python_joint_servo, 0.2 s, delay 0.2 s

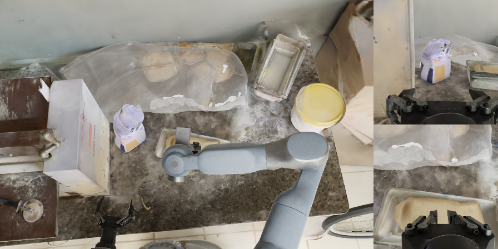R joints 33 61 -73 113 147 8 87, 480 -85 134, 47 -18 -86, -20 -98 9, 20. L joints 123 -81 -36 -134 -9 -6 7, 306 200 105, 95 -17 -24, -17 -99 2, 103. Camera 75 -48 1272, 39 -2 -92, -8 -100 -1
right.servo_j([0.575, 1.057, -1.277, 1.981, 2.572, 0.142, 1.521])
right.gripper.move(0.020)
left.servo_j([2.152, -1.415, -0.630, -2.342, -0.164, -0.104, 0.129])
left.gripper.move(0.103)

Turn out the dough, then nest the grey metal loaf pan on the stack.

right.servo_j([0.620, 1.249, -1.312, 1.792, 2.694, 0.184, 1.516])
